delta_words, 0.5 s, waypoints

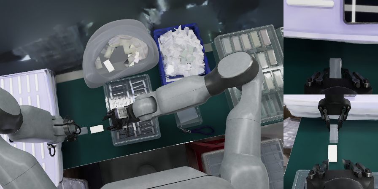R -167 1173 99, -60 79 -15, -25 -1 97, 39. L -306 1209 65, -1 100 0, -21 0 98, 31. Camera 1231, 0 98 20, 100 0 0

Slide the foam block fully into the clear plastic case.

R left 14 down 18 near 12 tipnear 1 cw 2 tipleft 1 open 1 L right 0 close 12
